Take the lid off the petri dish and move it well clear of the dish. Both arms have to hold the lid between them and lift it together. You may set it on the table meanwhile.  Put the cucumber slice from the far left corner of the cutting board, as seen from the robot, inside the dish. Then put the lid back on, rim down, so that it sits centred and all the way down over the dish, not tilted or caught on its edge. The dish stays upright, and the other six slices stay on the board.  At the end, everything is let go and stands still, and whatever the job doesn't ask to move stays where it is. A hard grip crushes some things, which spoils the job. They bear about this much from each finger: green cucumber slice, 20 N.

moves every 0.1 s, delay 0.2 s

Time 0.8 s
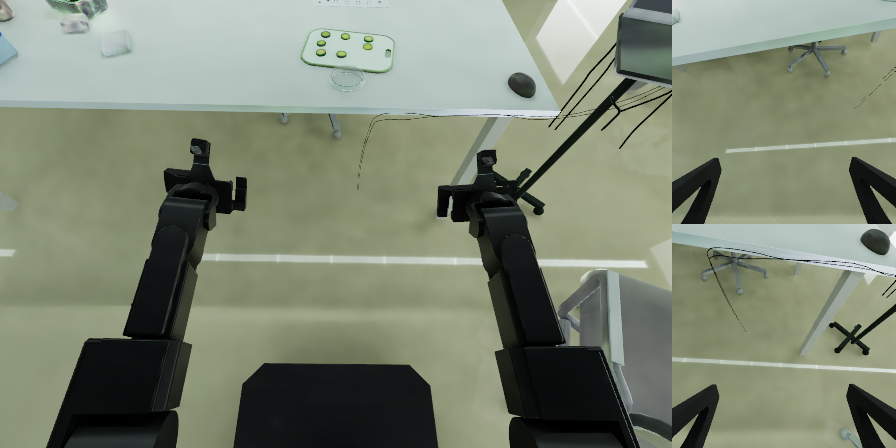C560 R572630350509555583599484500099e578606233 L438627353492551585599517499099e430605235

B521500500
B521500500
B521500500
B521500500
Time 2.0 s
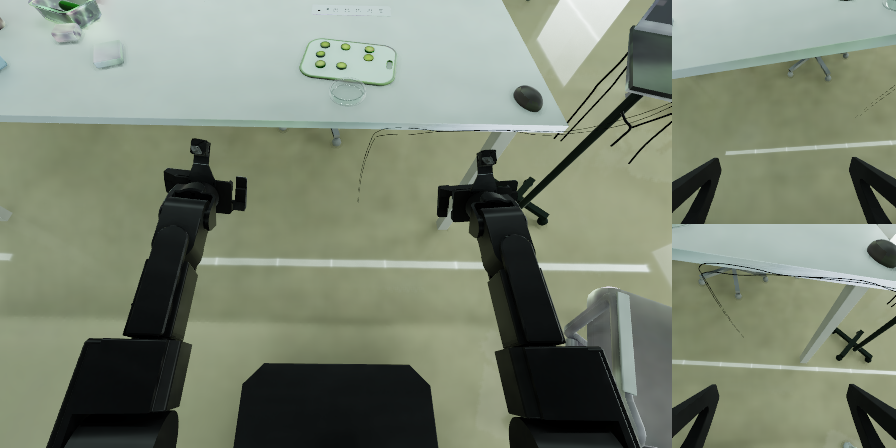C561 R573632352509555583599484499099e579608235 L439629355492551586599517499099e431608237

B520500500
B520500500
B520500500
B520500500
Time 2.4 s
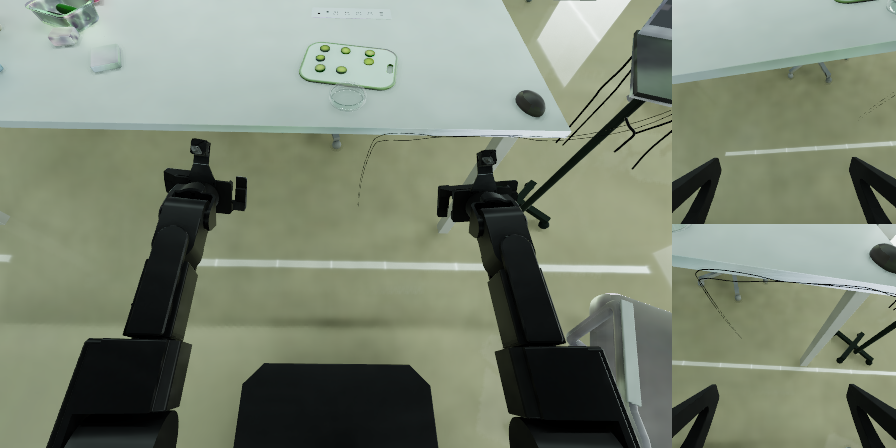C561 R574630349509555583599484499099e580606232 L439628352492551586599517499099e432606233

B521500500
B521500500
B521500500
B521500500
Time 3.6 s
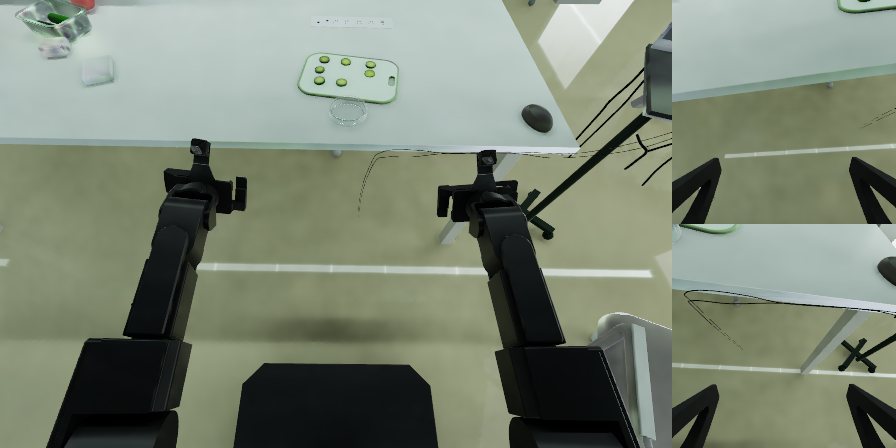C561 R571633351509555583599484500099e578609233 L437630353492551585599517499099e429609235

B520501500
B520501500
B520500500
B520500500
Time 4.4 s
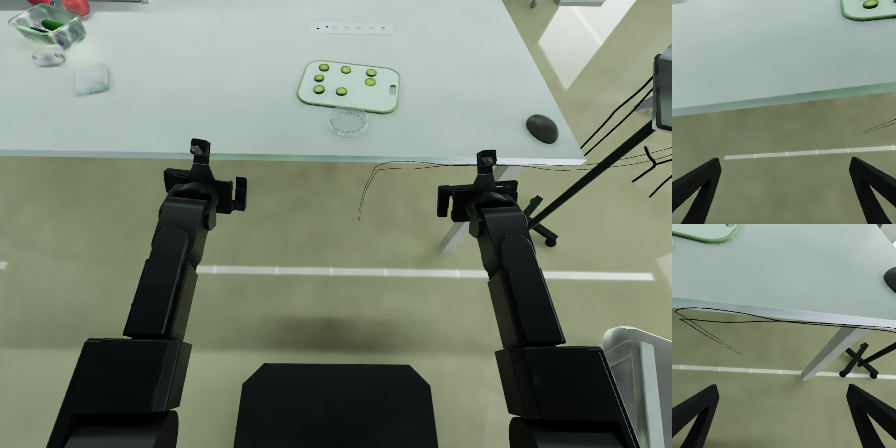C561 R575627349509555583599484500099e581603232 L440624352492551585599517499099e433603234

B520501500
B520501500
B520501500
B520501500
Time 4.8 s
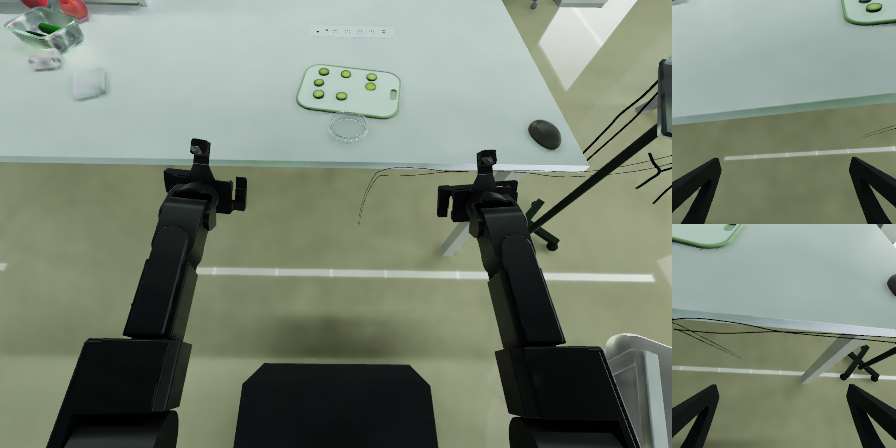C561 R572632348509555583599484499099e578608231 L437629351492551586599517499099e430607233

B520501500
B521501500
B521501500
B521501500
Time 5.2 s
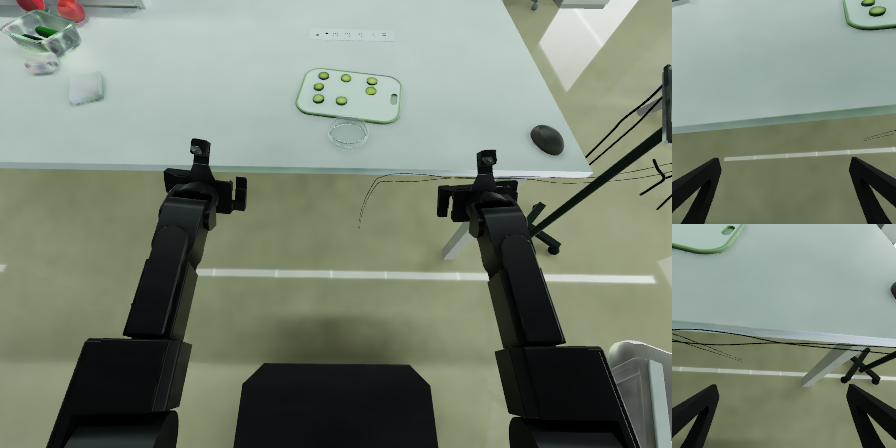C561 R574632347510555583599484499099e579608230 L439629351493551586599517498099e431607233

B521501500
B520501500
B520501500
B520501500
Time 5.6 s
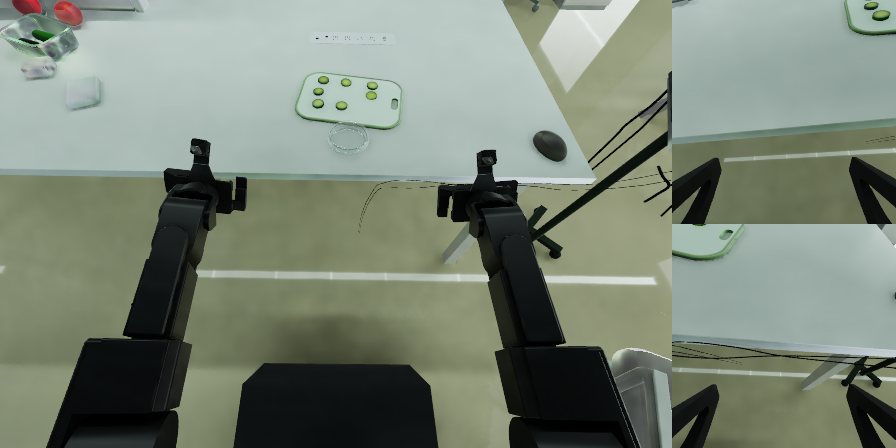C561 R575632348508555583599484501099e583608231 L440629348491551585599517501099e435608230

B520501500
B521501500
B521501500
B521501500
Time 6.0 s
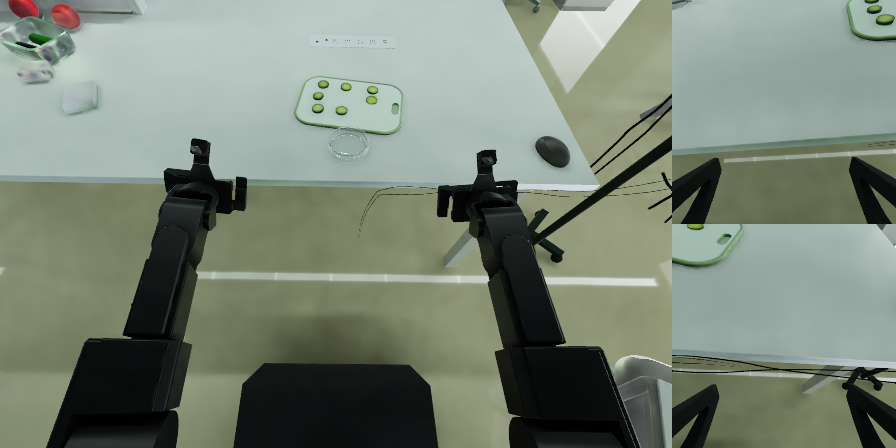C561 R569630348509555583599484500099e576606231 L435627350491551585599517500099e428605232

B521501500
B520501500
B520501500
B520501500
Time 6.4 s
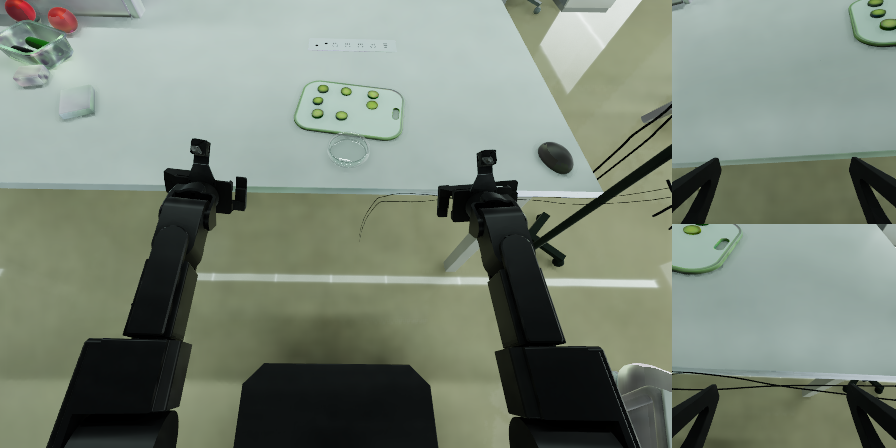C561 R574630348510555583599484499099e580606231 L439627352493551586599517498099e431606234

B520501500
B520501500
B521501500
B521501500
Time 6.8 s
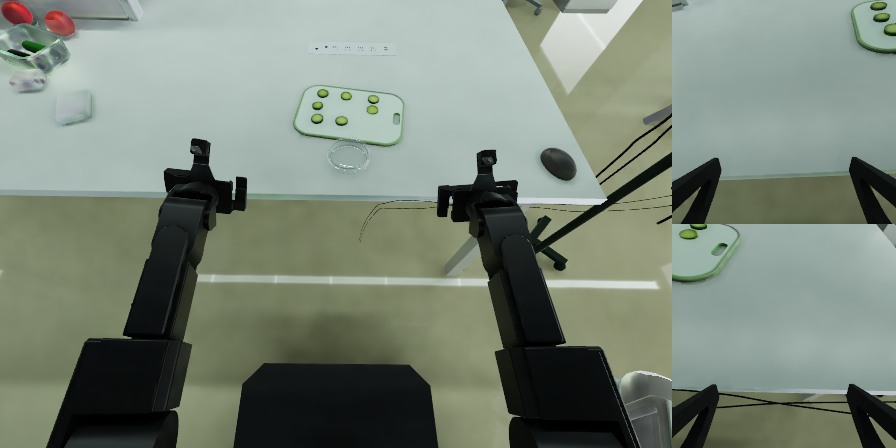C561 R569631351508555583599484500099e577607234 L435628352491551585599517500099e429606234

B521501500
B521501500
B520501500
B520501500
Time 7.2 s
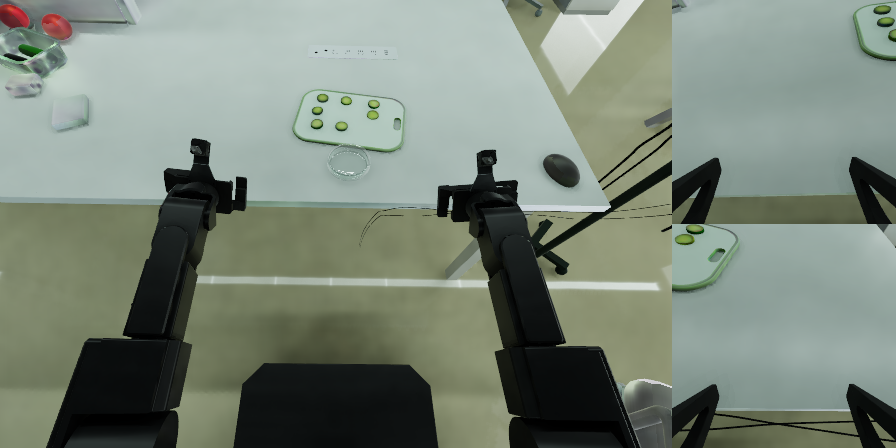C561 R575631347510555583599484498099e580607230 L441628352493551586599517498099e432607234

B520501500
B520501500
B520501500
B521501500
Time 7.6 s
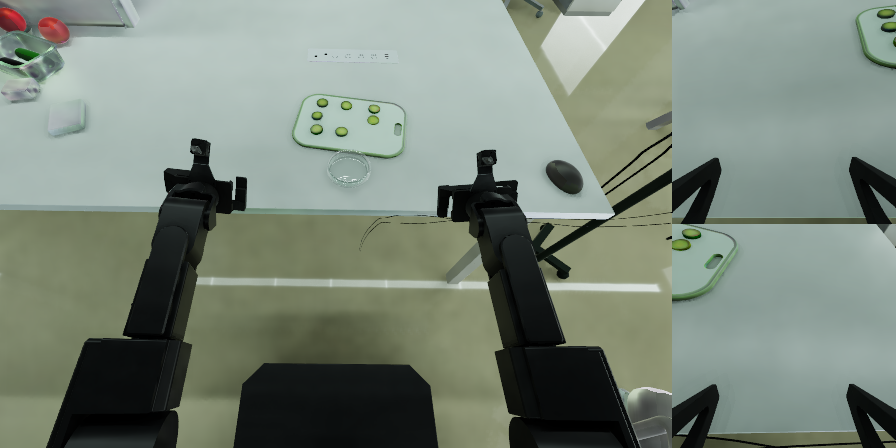C561 R574631348509555583599484500099e580607231 L439628350492551585599517499099e432606232

B521501500
B521501500
B521501500
B520501500
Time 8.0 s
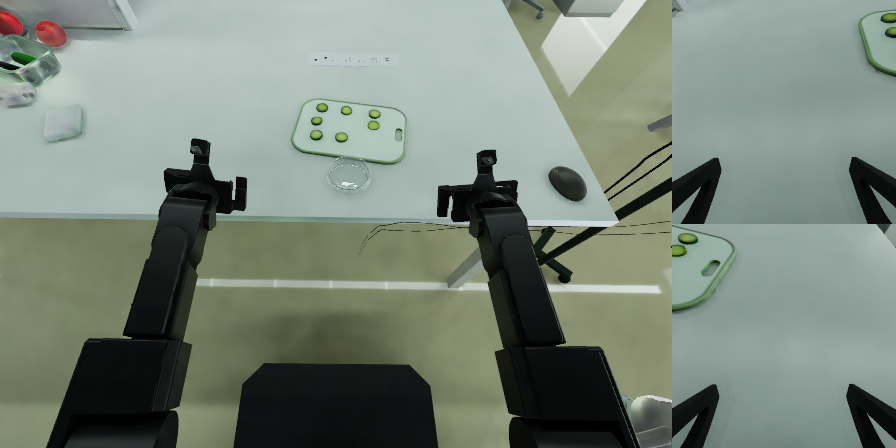C560 R573629353509555583599484500099e580605236 L439626355492551585599517500099e432604236

B520501500
B520501500
B520501500
B521501500
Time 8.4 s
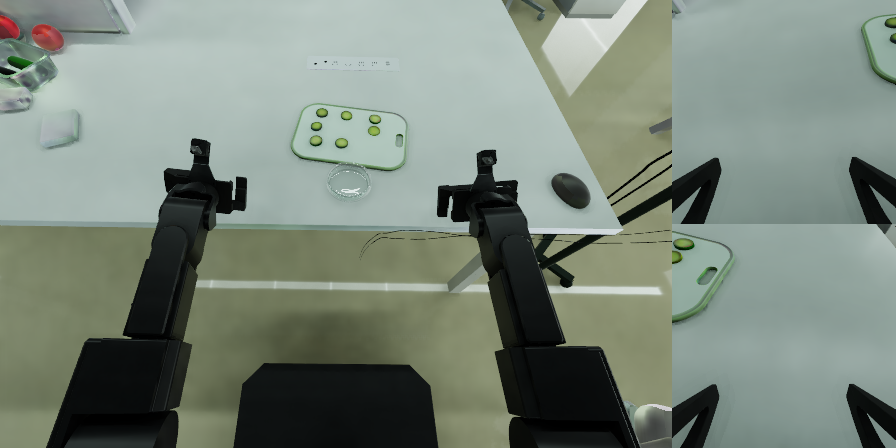C561 R572632349510555583599484499099e578608232 L438629353493551586599517498099e429607235

B521501500
B521501500
B521501500
B520501500
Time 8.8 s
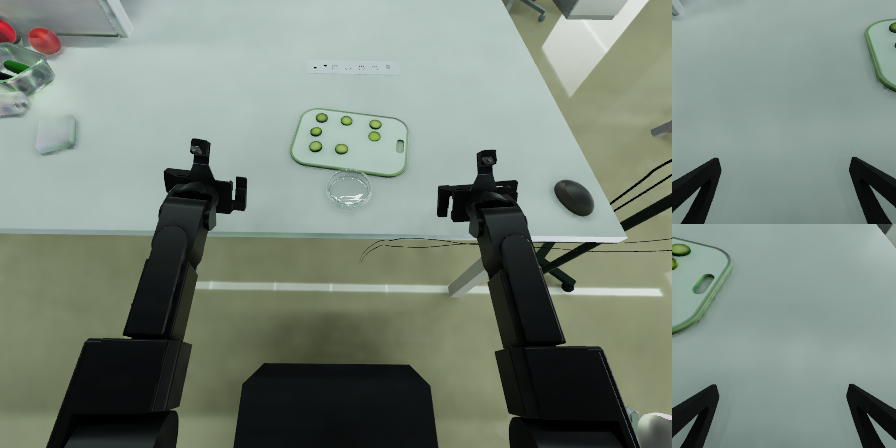C561 R571629351509555583599484500099e577605234 L436627353492551585599517499099e429605235

B520501500
B520501500
B520501500
B521501500
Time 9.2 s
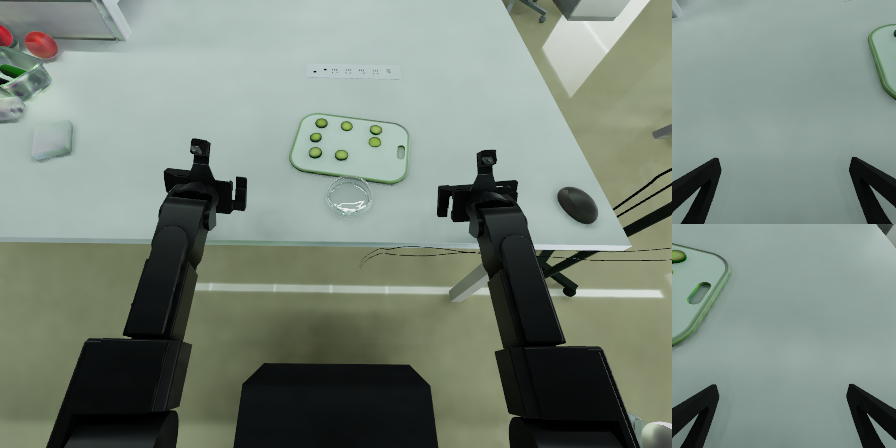C560 R575630348510555583599484499099e580606231 L440627352493551586599517498099e432605234

B521501500
B521501500
B521501500
B520501500
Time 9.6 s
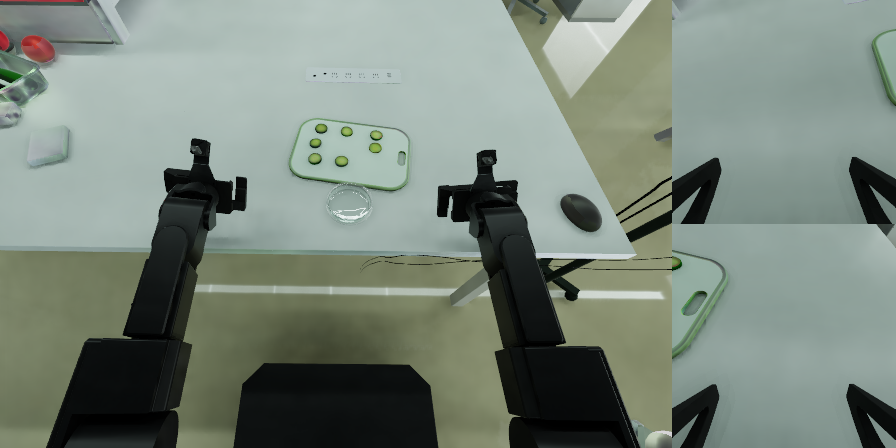C561 R578635348510555583599484499099e583611231 L443632352493551586599517498099e435610234

B520501500
B520501500
B520501500
B520502500
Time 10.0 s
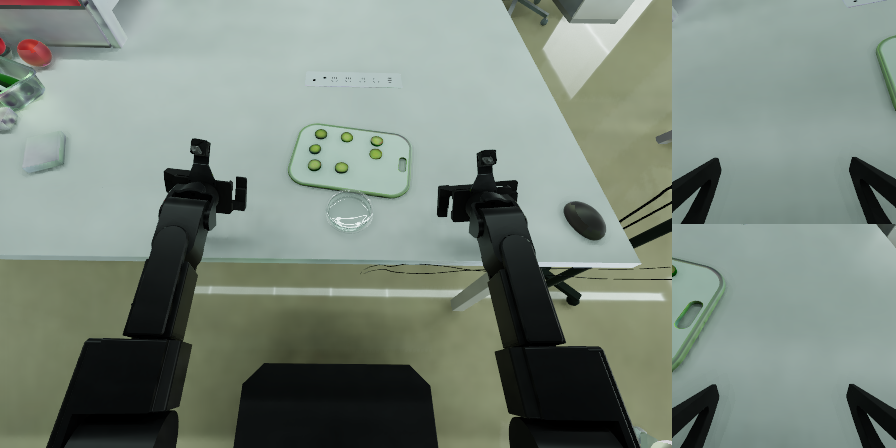C560 R573627350510555583599484499099e579603233 L439625353493551586599517498099e430603235

B521502500
B521502500
B521501500
B521501500
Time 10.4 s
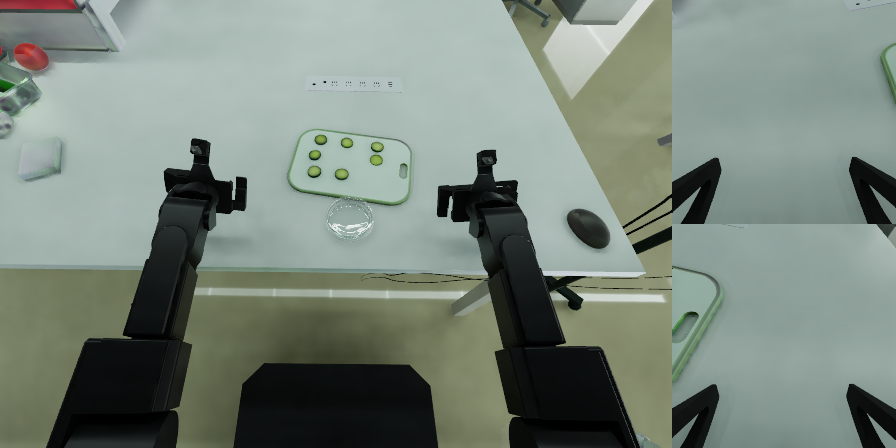C561 R573634350509555583599484499099e579610233 L439631353492551585599517499099e431609235

B520501500
B520501500
B520501500
B520501500
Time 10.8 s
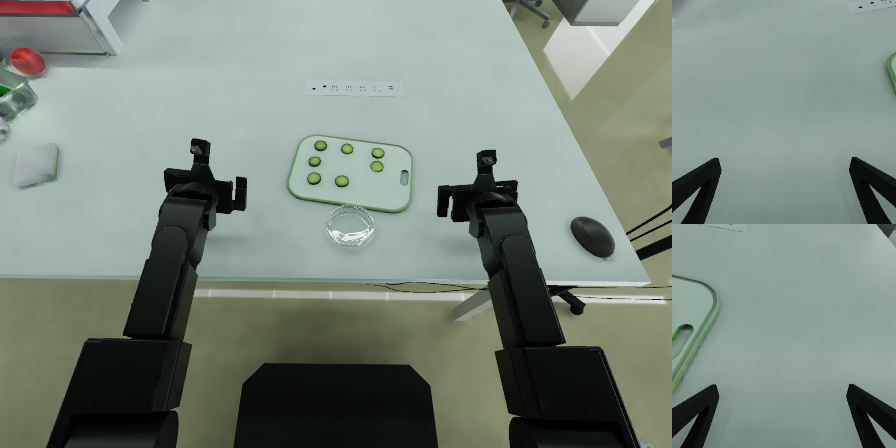C560 R577631353510555583599484499099e582607236 L442628356493551586599517498099e434606238

B521501500
B521501500
B521501500
B521501500
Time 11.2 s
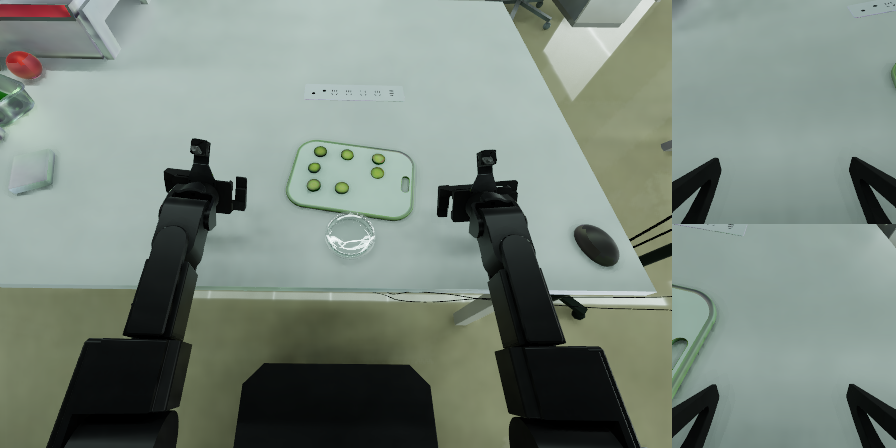C561 R573631347510555583599484499099e579607230 L439628350492551586599517499099e431607232

B520501500
B520501500
B520501500
B520501500
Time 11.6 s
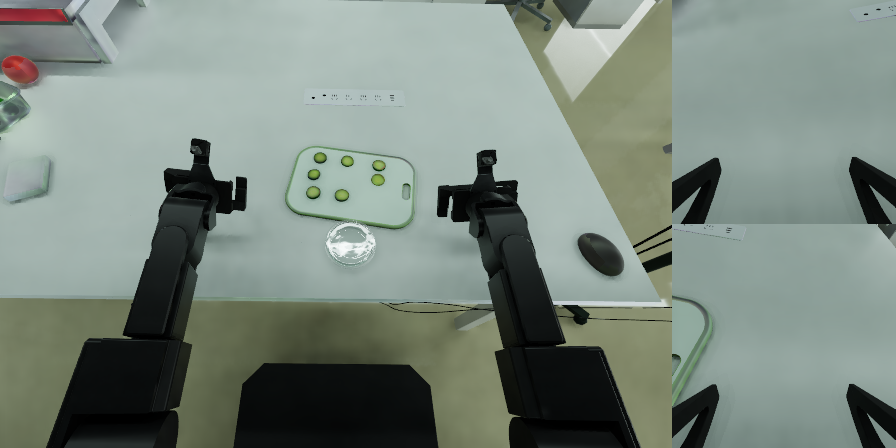C560 R568632351509555583599484500099e575608234 L433629353492551585599517499099e426608235

B521501500
B521501500
B521501500
B521501500
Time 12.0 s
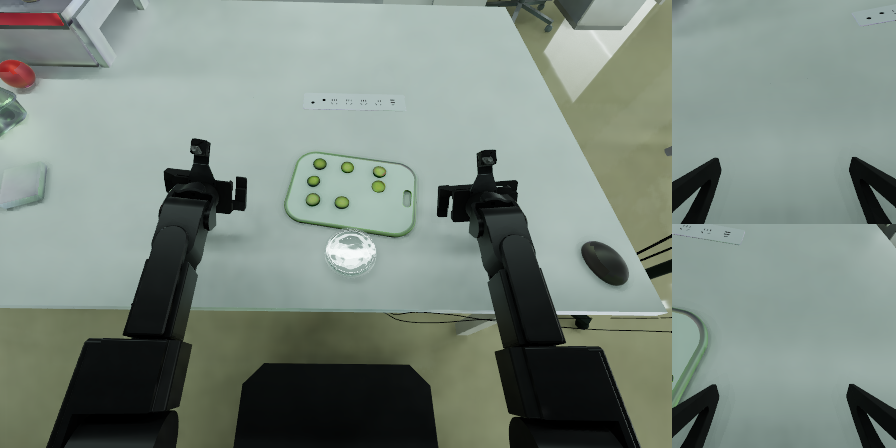C561 R575626347510555583599484499099e581602230 L441623351493551586599517498099e433602233

B520501500
B520501500
B520501500
B520501500
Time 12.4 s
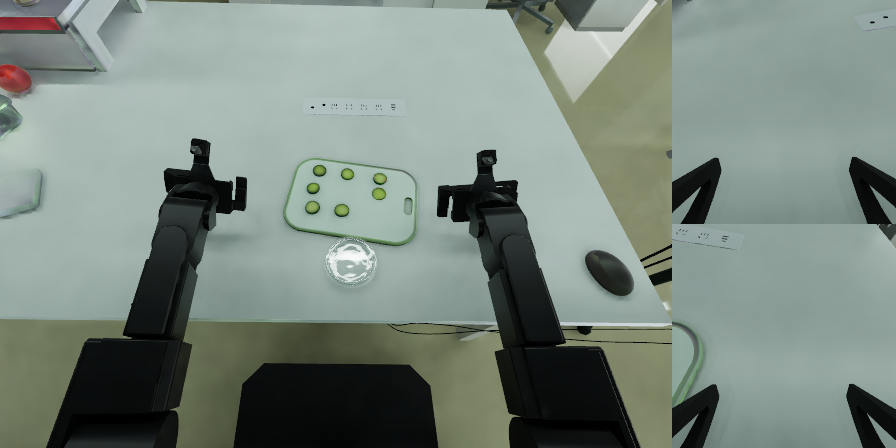C560 R575627347508555583599484501099e583603230 L441624348491551585599517500099e435603230

B521501500
B521501500
B521501500
B516501500
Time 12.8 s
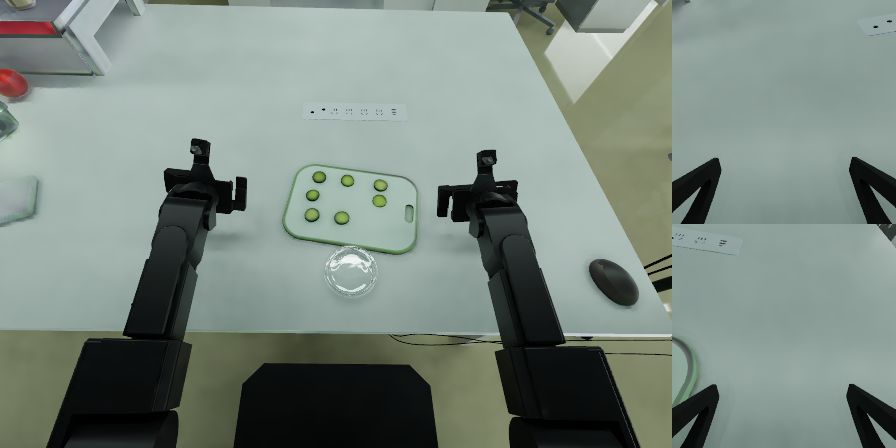C561 R574633349510555583599484499099e580609231 L439630352493551586599517498099e431608234

B510501500
B506501500
hold
hold
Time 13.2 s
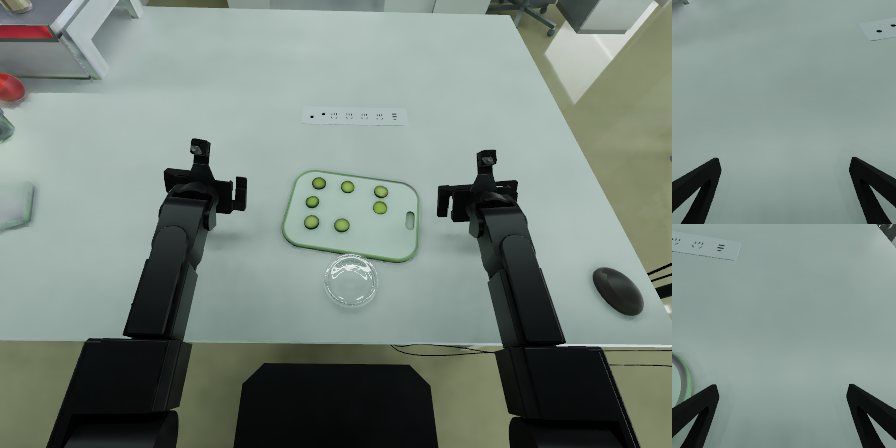C560 R571630351509555583599484500099e578606234 L437627353492551585599517500099e430606234

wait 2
R495500496500496500500 L505500496499504500500
R490500491499492500500 L511500491499508500500
R484500483498486501500 L517498484499514500500
R481499477498482500500 L522501477498518500500
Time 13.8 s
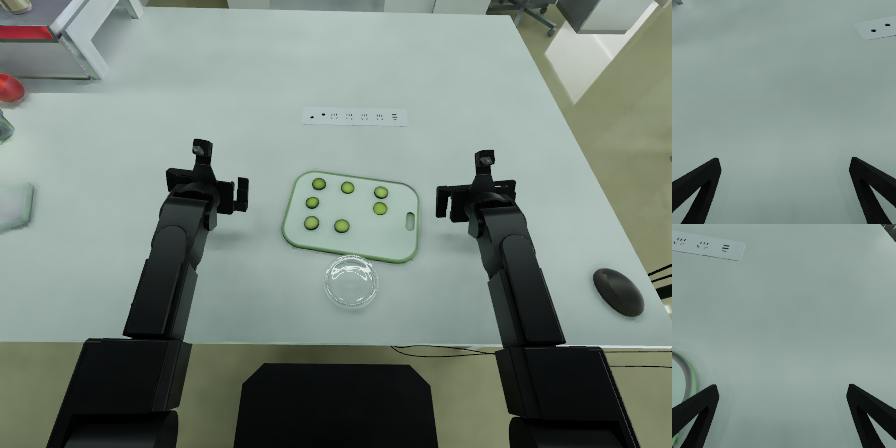C561 R567631345501555583599486508099e580606227 L441628347500552585598516490099e427606229

R483499475498482498500 L522501475497519501500
R479498476498481499500 L523500476497519500500
R477497476498480500500 L524498477498519500500
R479498476498481500500 L524500476498519501500
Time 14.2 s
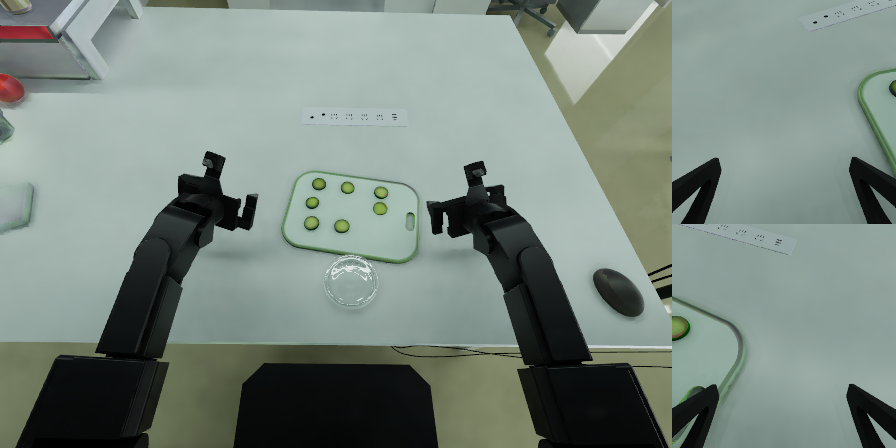C561 R559631337481558579594488531099e587604224 L450629339521555581593514467099e420604225

R480499476498481499500 L524501476498519501500
R478500476498480499500 L524501476498519500500
R478499476498480500500 L524501476497519500500
R479499477498481500500 L524502476497519500500
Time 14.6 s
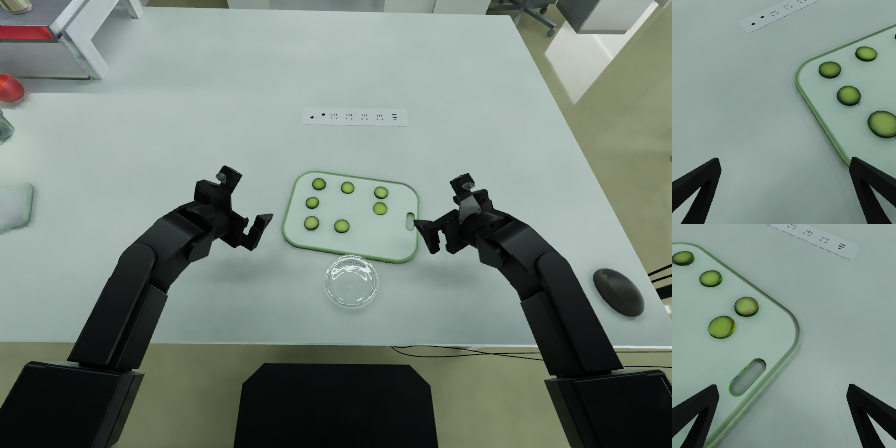C561 R549631328459560569581490557099e595601222 L460629330542557570580513442099e413601224

R479498478499481499500 L524501477498519500500
R477496479499481500500 L524500478498519500500
R477494482499480501500 L524498480498519500500
R478493485500480500500 L524497483498519500500
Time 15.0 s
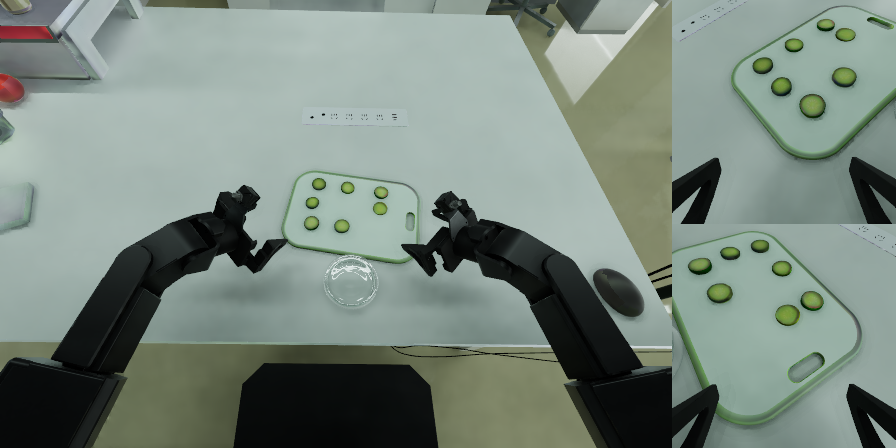C561 R540633317441562552563494578099e601597224 L471631319560560553561508421099e407598226

R481498485500481499500 L523500482498519500500
R481502482498482500500 L522504481498519500500
R481507482497482500500 L521508481497518500500
R484507485498483500500 L519508483497516500500
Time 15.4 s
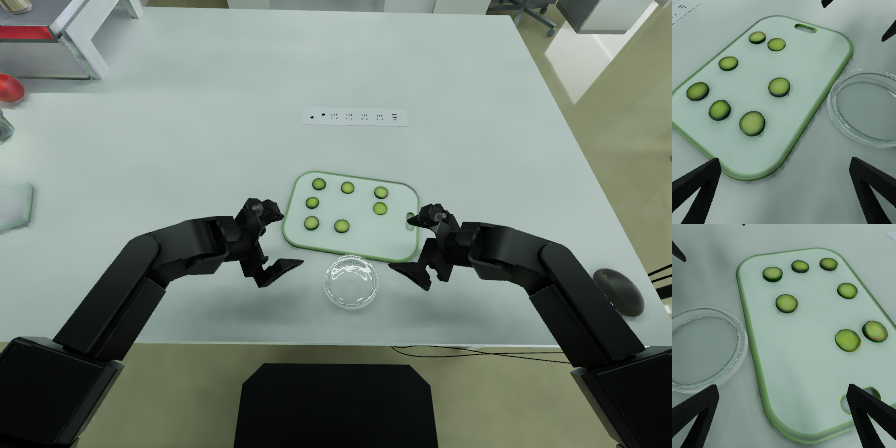C561 R527631307426561529534496594099e604595231 L483631309574560529532506405099e405595233

R493506493498490499500 L511505491498510501500
R496506495499492498500 L509504493498508501500
R494506493499491499500 L511503491498509500500
R494505495499492499500 L512503492498509499500
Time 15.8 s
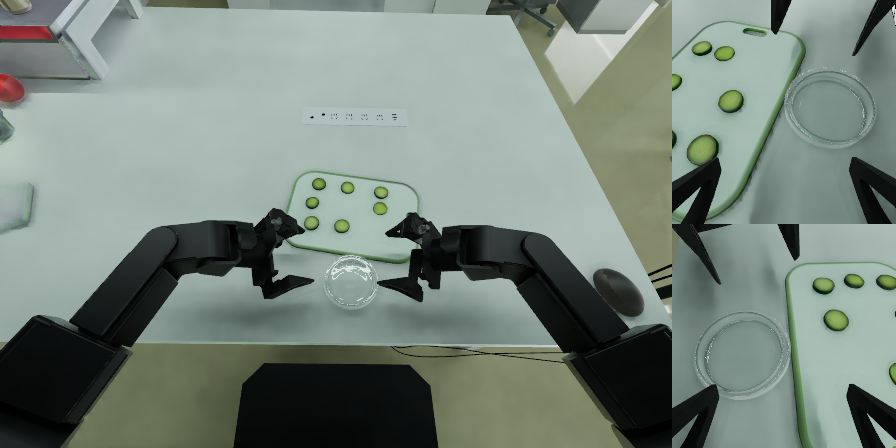C561 R522632303422560516519498598099e604594236 L488632304577561516518504402099e405595238

R495505497499494499500 L510502494498507499500
R496504498499495499500 L509502497499505500500
R497503498499495499500 L510501496499505499500
R496502499500496499500 L509501496499505499500
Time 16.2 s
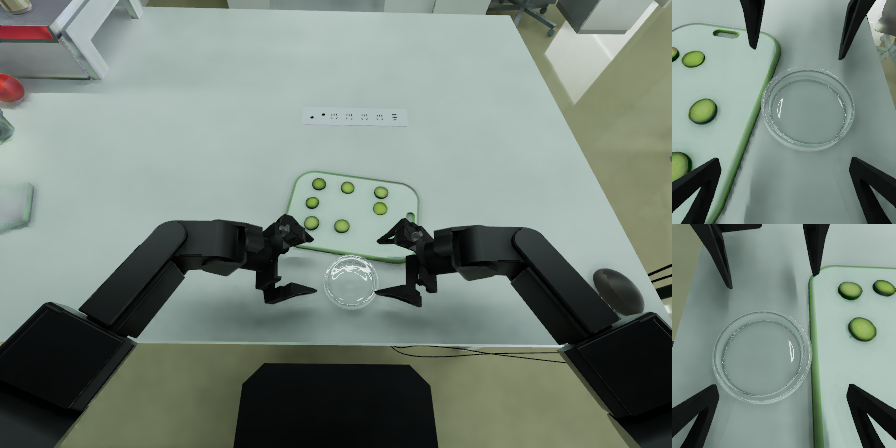C561 R520634299421561507509500600099e604593239 L491634300578562507507502400099e406594242

R495502499500496499500 L508501497499504500500
R493502498499496500500 L509501498499504500500
R493501500500497500500 L509500498500504499500
R496500502 L506500500
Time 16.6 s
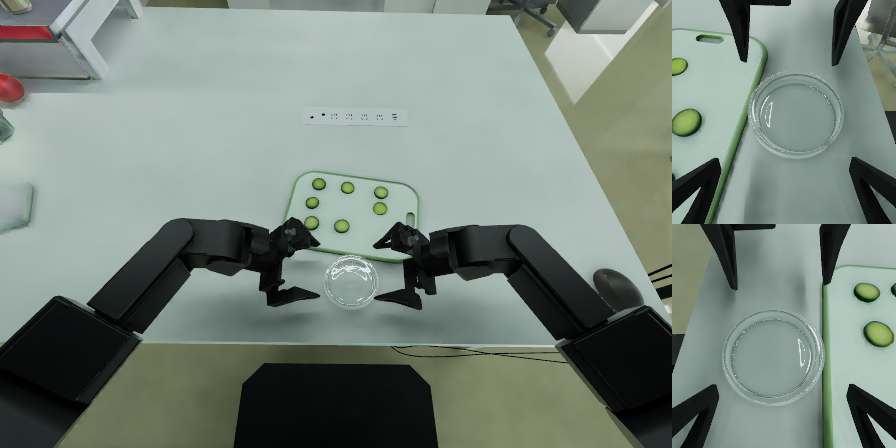C561 R518634297421562502502500600099e603593241 L493634298579562501501500400099e406594243

R499501502 L502501501
R499500503 L502501501
R499500503 L502501502
R499500502 L502501502
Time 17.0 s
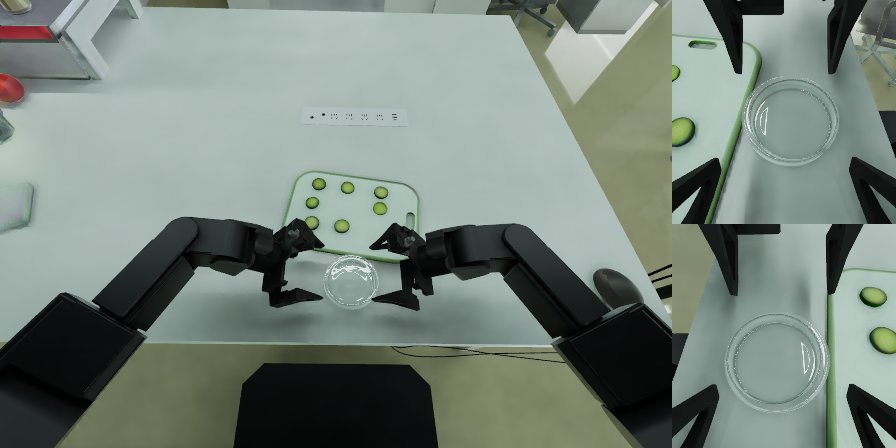C561 R518634297421562501501500600099e603593242 L494634298579561500499500400099e407594244

L502500501
hold
hold
hold
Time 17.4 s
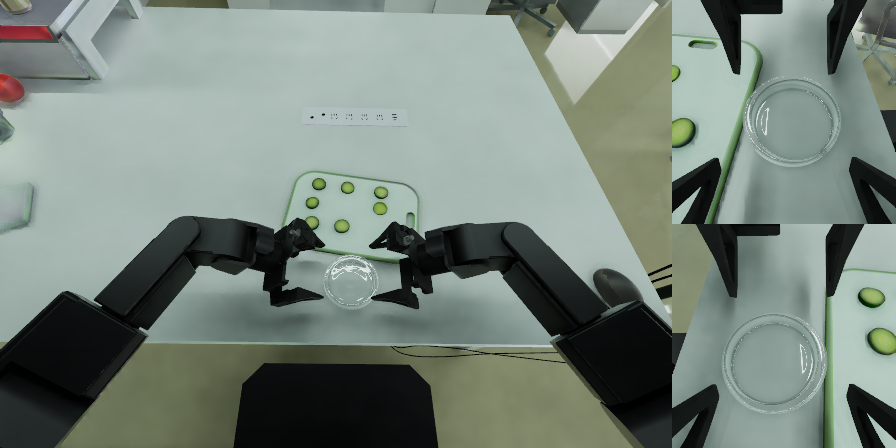C561 R518635298421562501501499600099e603593243 L495634298579561500499501400099e408595245

hold
R502508498 L504508498
R504514496 L507515496
R503512494 L507513494
R501511493 L506511494
R500511492 L505511494
R499512491 L507511492
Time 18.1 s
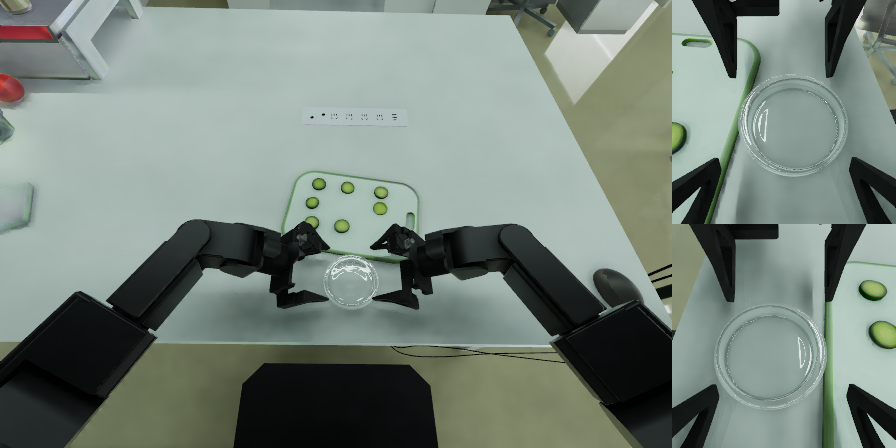C561 R518638299422562502501498600099e602593243 L497638298579561500499502400099e410596245

R499509491 L505508492
R496507491 L504506493
R494505491 L505504495
R492505491 L507504495
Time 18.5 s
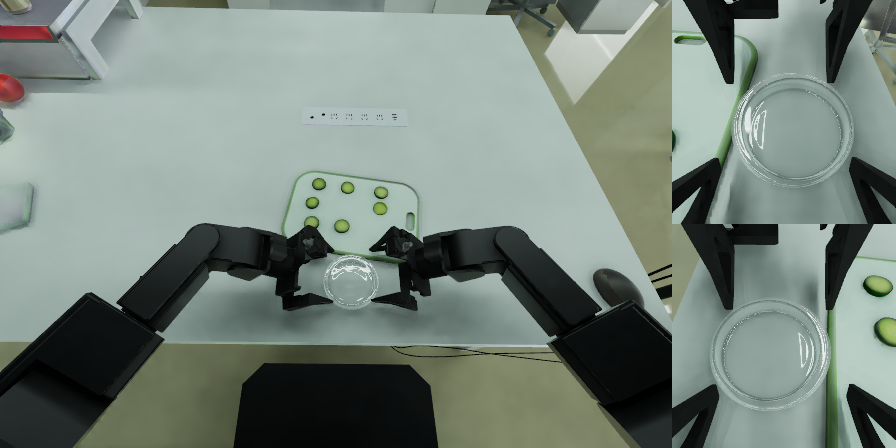C561 R518639298421562502501498600099e602594243 L499640298579561500499502400099e412597245

R492505491 L508503495
R491504492 L508503496
R493503492 L506502496
R497504492 L502502496
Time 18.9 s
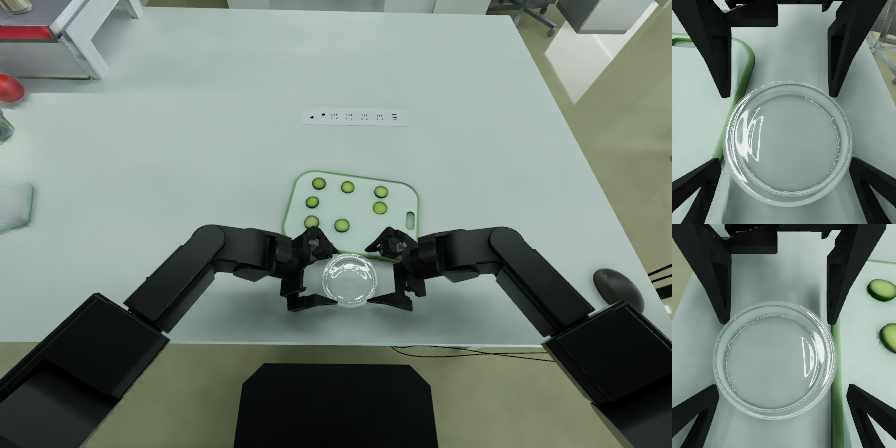C561 R515640298422562502501498600099e600595243 L502640297579561500499502400099e413597246

R498504493 L501502496
R498503493 L502502496
R498503493 L502502496
R498504493 L502502496
R499503494 L501502496
